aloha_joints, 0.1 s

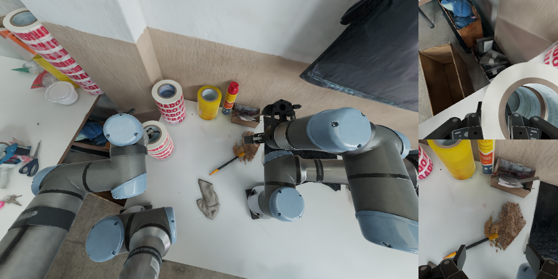R joints -17 -29 -132 -102 71 72, 249 -247 270, 34 0 -94, 0 -100 0, 87. L joints -91 -62 -142 -50 103 -39, 324 228 170, 27 22 -94, 64 -77 0, 34. Camera 77 7 751, 37 -12 -92, -15 -99 7
[-1.580, -1.082, -2.482, -0.878, 1.794, -0.684, 0.39, -0.290, -0.507, -2.312, -1.786, 1.240, 1.254, 1.00]

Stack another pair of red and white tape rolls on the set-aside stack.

[-1.577, -1.111, -2.511, -0.823, 1.794, -0.681, 0.00, -0.290, -0.507, -2.312, -1.786, 1.240, 1.254, 1.00]
